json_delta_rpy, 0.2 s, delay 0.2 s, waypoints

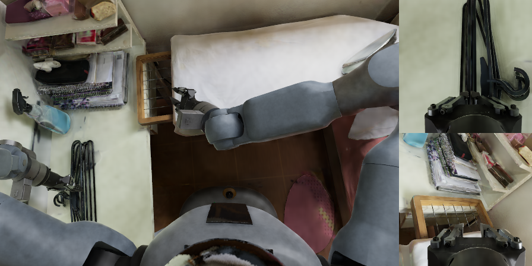R 458 182 117, 57 59 -57, 80 -24 55, 30. L 135 545 -19, -23 -21 -95, -19 97 -17, 6. Camera 143 0 869, 23 11 -97, 3 -99 -11

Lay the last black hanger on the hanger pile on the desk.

{"right": {"position": {"x": -0.2, "y": 0.0, "z": -0.2}, "rotation": {"roll": -0.5, "pitch": -0.2, "yaw": -0.1}, "grip": 0.30}, "left": {"position": {"x": 1.2, "y": 0.3, "z": -6.5}, "rotation": {"roll": -0.6, "pitch": -0.6, "yaw": 0.2}, "grip": 0.00}}
